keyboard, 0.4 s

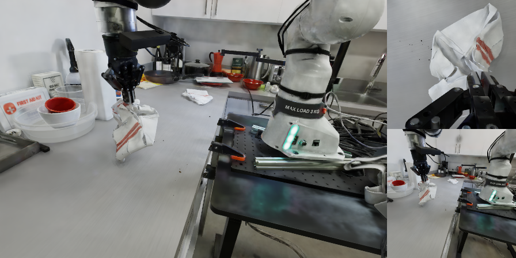R -169 178 511, 5 100 7, -50 8 -86, 9. Camera 373, 3 45 89, 100 -7 0

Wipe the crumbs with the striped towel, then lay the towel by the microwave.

> a3 f1 s42 q2 x9
